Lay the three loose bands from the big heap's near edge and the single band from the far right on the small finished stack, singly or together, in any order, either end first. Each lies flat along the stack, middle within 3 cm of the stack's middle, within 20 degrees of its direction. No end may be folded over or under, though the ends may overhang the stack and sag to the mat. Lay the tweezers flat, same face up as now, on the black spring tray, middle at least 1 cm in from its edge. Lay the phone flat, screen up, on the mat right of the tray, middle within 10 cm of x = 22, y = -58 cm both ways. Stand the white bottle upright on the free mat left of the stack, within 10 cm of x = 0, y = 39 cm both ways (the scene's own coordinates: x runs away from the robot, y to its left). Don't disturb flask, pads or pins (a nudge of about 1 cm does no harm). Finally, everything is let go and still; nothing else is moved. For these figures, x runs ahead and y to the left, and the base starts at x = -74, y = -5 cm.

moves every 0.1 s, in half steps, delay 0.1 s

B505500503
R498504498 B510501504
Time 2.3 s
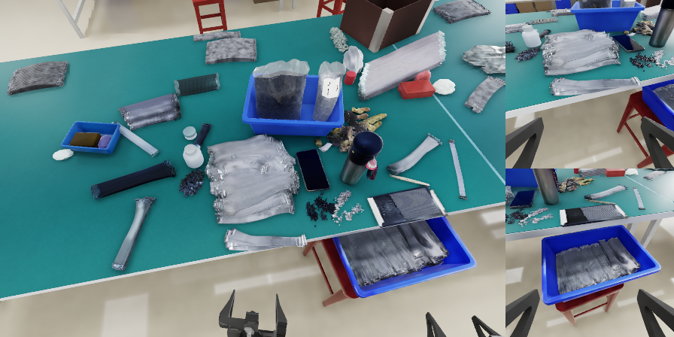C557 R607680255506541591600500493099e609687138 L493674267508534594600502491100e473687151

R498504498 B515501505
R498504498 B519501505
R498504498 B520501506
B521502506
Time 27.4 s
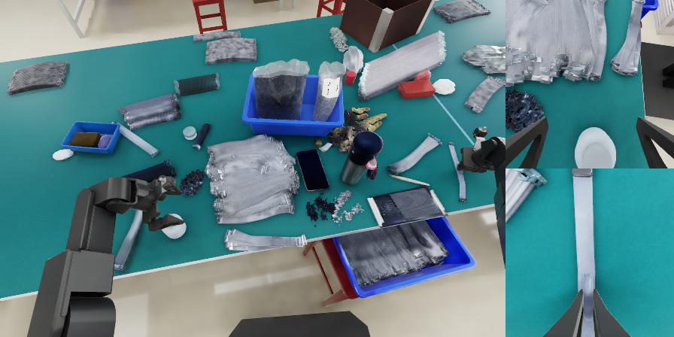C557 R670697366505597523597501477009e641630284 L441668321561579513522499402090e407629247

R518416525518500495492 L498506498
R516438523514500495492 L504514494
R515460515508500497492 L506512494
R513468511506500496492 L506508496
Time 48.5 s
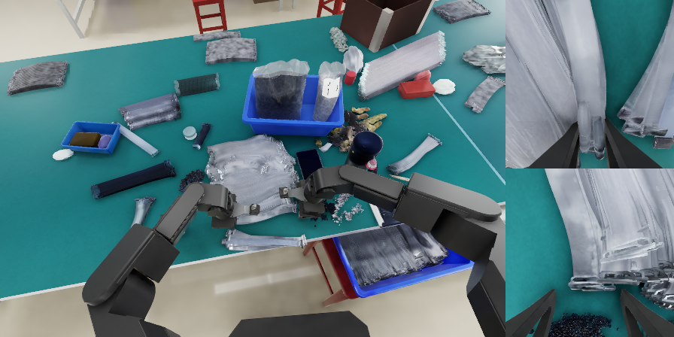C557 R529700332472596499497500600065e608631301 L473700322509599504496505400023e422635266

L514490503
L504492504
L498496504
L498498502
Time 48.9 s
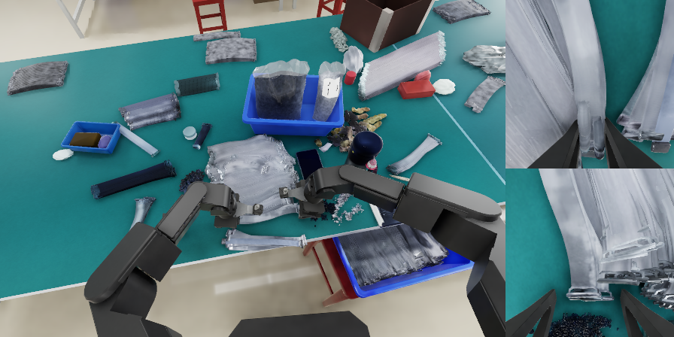C557 R529700332472596499497500600065e608631301 L475699322511599505494505400023e422635267

L496498502
hold
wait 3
R498500498500500500460
R498500500500500500460
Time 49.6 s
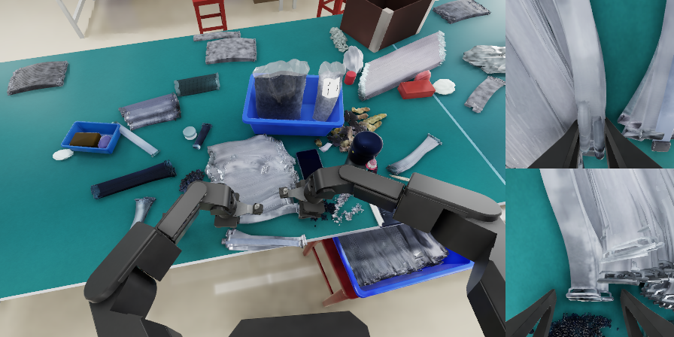C557 R529700332472596499497500600058e608631301 L475699323511599505494505400023e422635267

R500500498500500500460
R502500500500502500467
R502500500500500500467
R502500500500500500467
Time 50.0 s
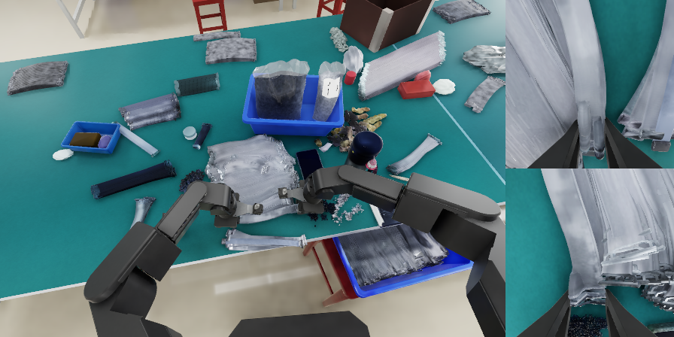C557 R528700332472596499497500600033e608631301 L475699323511599505494505400023e422635267

R502492502 L500494500
R502484502 L500486500
R502462502 L502468502
R502446504 L502458502
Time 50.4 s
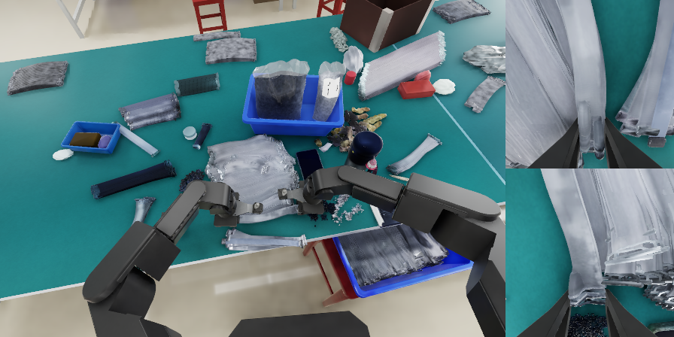C557 R528700331474596499497501600033e608630301 L476697322511599504495504400023e422634267

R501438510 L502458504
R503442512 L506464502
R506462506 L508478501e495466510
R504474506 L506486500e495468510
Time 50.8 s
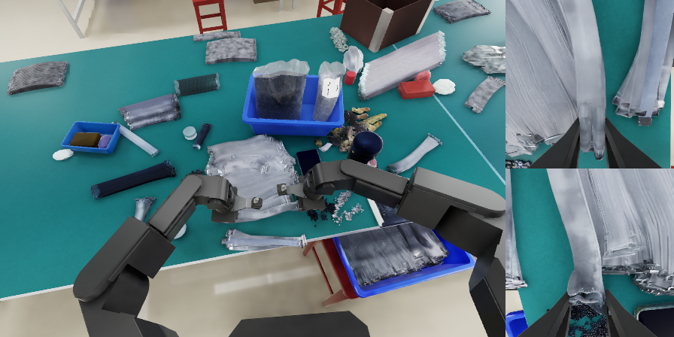C557 R527691330474596499495500600024e609627302 L476689323512599505495505400017e420629267

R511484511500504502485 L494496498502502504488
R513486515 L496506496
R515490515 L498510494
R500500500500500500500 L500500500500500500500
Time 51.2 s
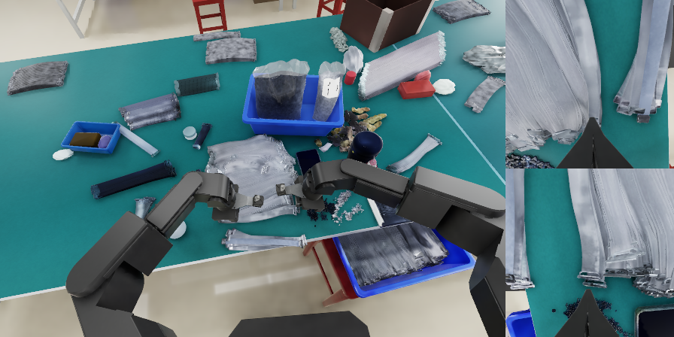C557 R526690330473596498494501600000e609626302 L476686323512599506494507400000e420625268

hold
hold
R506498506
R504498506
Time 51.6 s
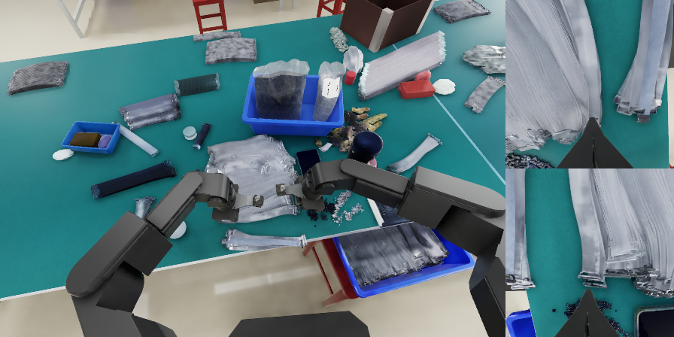C557 R526690329472596498494501600000e609626302 L476686323512599506494507400000e420625268

R506498504
R506500504
R506508504500506500540 L502512496500498500533
R506514506500510500540 L505522492500496502533
R508518507500510500540 L505530486498496502525
R510522505500510500530 L508538478496496502506
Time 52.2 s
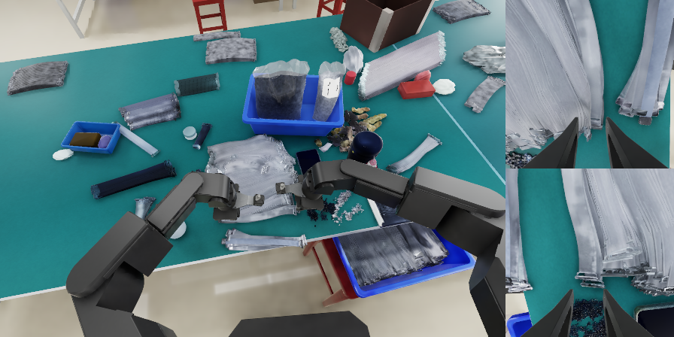C557 R526690330473596499498500600036e609627302 L477687324511599507497508400030e420626268

R512524507502512500517 L507540482
R512524507502510500506 L509538485496498500500e504508502
R512524503 L507540492e508508505
R512524505 L498536500
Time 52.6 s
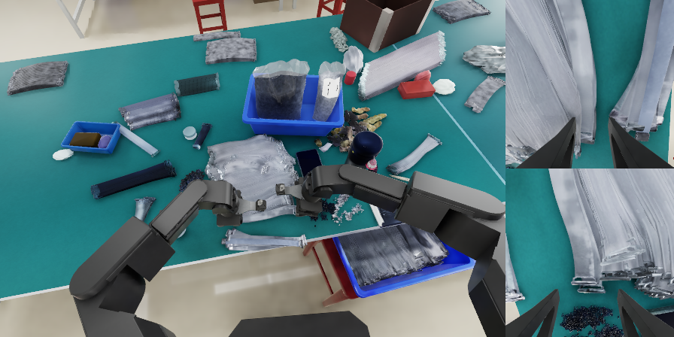C557 R526694331472596501504500600059e609629301 L478693321511599506499506400033e420628268

R514524507 L500528506
R514520507 L504524504
R515518509 L506524498
R513518509 L504526500
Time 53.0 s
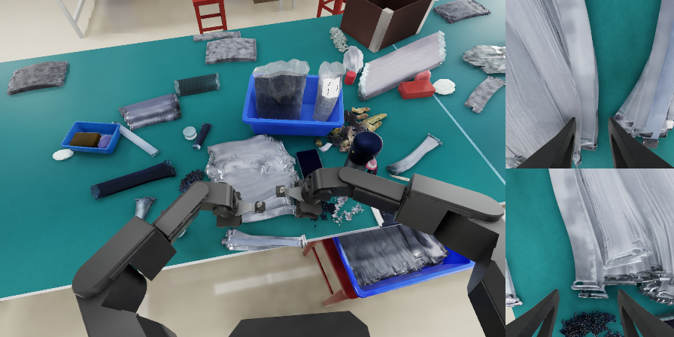C557 R526696330471596502503499600059e609631301 L477696322510599506499506400033e421629268

R513522509 L504528500
R512524507 L506530500
R512524507 L506528500
R512520507 L506524498
